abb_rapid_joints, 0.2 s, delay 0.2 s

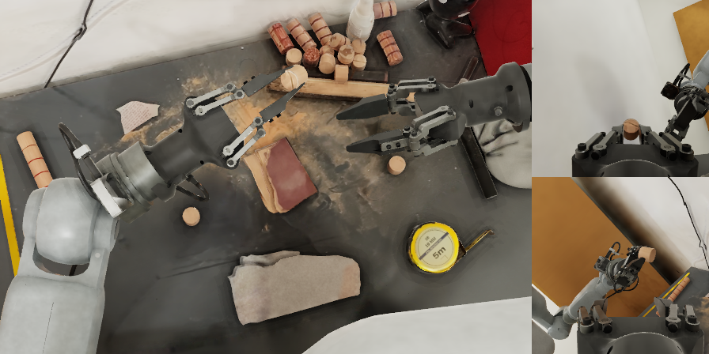R joints 19 18 -90 97 94 -3 -65, 342 -89 281, -8 99 -11, 74 -1 -67, 69. L joints 71 -70 -20 -110 -11 -13 46, 400 -30 304, 43 -89 17, -85 -46 -24, 22. Camera 111 31 1076, 23 -3 -97, -12 -99 0
T_ROB_R: MoveAbsJ [18.7,18.4,-89.6,96.5,94.1,-3.5,-65.2], vmax, fine, tool0;
T_ROB_R: g_MoveTo 69.1;
T_ROB_L: MoveAbsJ [71.3,-70.4,-19.6,-109.6,-10.8,-12.9,46.1], vmax, fine, tool0;
T_ROB_L: g_MoveTo 22.4;

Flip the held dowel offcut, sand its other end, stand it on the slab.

T_ROB_R: MoveAbsJ [22.6,4.8,-87.3,109.2,113.6,-18.3,-63.4], vmax, fine, tool0;
T_ROB_R: g_MoveTo 70.1;
T_ROB_L: MoveAbsJ [67.1,-74.8,-18.0,-110.6,-19.8,-27.2,47.7], vmax, fine, tool0;
T_ROB_L: g_MoveTo 9.3;
